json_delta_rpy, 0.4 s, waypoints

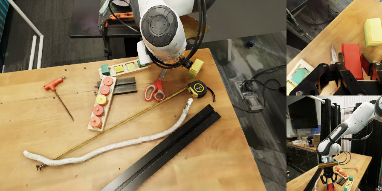R 449 214 111, -46 25 -85, 59 81 -8, 31. Camera 864 103 642, -45 0 -89, -2 100 1

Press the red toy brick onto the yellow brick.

{"arm": {"position": {"x": 8.4, "y": 80.2, "z": -8.0}, "rotation": {"roll": 13.4, "pitch": 10.7, "yaw": 4.4}, "grip": 0.00}}
